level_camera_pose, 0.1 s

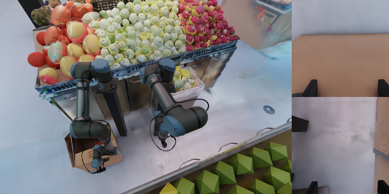R 138 1236 409, 1 100 0, 35 0 -94, 87. L -461 1584 312, -8 97 24, -95 0 -31, 88. Camera 1891, 0 80 59, 100 0 0
R535809352501600500535500406087 L385896328492597524405500469088

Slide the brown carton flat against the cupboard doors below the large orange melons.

R535809352501600500535500406088 L383896332491596525405500469088
